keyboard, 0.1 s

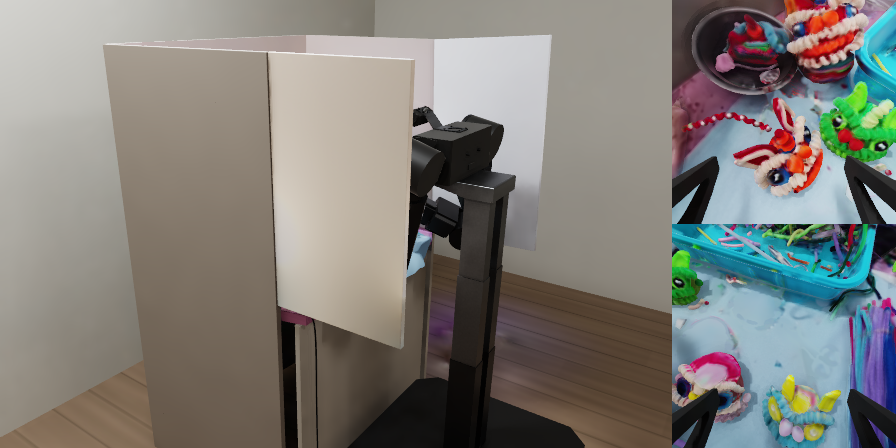R 45 685 1935, -65 72 26, 35 -2 94, 98. L -138 711 1728, -75 66 -4, -6 0 100, 99. Camera 798, 0 34 94, 100 0 0

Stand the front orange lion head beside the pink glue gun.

R> d2 r3 w5 e2 z2 L> a1 f2 w1 q1
